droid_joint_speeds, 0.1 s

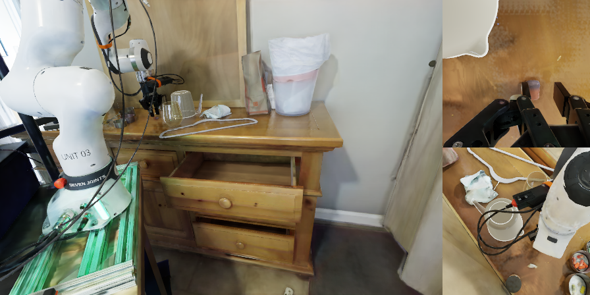R joints 60 22 12 -117 -8 138 -53, 188 563 34, -1 -2 -100, -76 -65 1, 32. Camera 202 -590 352, 24 86 -45, 94 -32 -9

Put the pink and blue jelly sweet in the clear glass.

[-0.01, 0.04, 0.00, -0.02, -0.02, 0.06, 0.01, 0.63]
